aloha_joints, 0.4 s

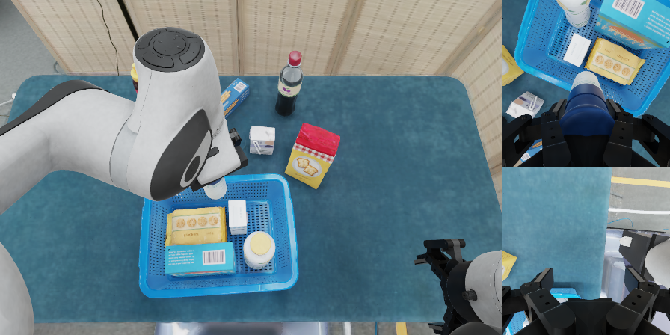R joints 1 -50 -7 -159 -5 108 33, 287 -279 321, 0 1 -100, -98 -18 -1, 85. L joints 1 -8 -18 -133 -4 125 85, 467 103 269, 0 -1 -100, -58 82 -1, 47. Camera 250 2 855, 36 3 -93, 12 -99 1
[0.016, -0.143, -0.309, -2.318, -0.069, 2.182, 1.491, 0.55, 0.025, -0.880, -0.114, -2.770, -0.087, 1.892, 0.584, 1.00]

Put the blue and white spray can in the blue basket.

[-0.041, -0.155, -0.383, -2.303, -0.067, 2.158, 1.363, 0.08, 0.025, -0.880, -0.114, -2.768, -0.087, 1.892, 0.585, 1.00]
